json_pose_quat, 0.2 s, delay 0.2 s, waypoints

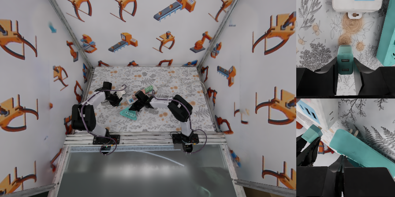R 237 129 52, 15 64 -75, -64 -51 -57, 0. L 292 246 46, 23 -39 -89, -85 -53 1, 28. Camera -160 -4 943, 48 -2 -87, -2 -100 1
{"right": {"position": [0.237, 0.129, 0.052], "rotation": [0.347, -0.869, 0.350, 0.052], "gripper": 0.000}, "left": {"position": [0.292, 0.246, 0.046], "rotation": [0.120, 0.852, -0.468, 0.202], "gripper": 0.028}}

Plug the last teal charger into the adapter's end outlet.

{"right": {"position": [0.235, 0.125, 0.046], "rotation": [0.331, -0.873, 0.354, 0.052]}, "left": {"position": [0.292, 0.246, 0.080], "rotation": [0.119, 0.851, -0.471, 0.202], "gripper": 0.000}}
